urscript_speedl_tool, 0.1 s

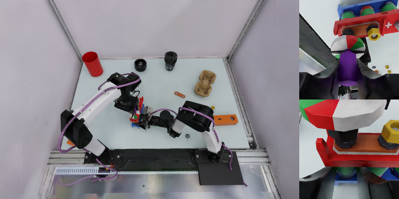R -92 900 383, -98 6 19, 19 0 98, 36. L -94 775 382, -1 100 1, 37 -1 93, 26. Camera 969, -1 86 51, 100 2 0

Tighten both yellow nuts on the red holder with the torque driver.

speedl(in_tool([0.000, 0.000, 0.000, 0.00, 0.00, 0.00]), a=5) # right
rq_move(196) # right
speedl(in_tool([0.010, -0.024, 0.000, 0.01, -0.01, 1.50]), a=5) # left
rq_move(218) # left
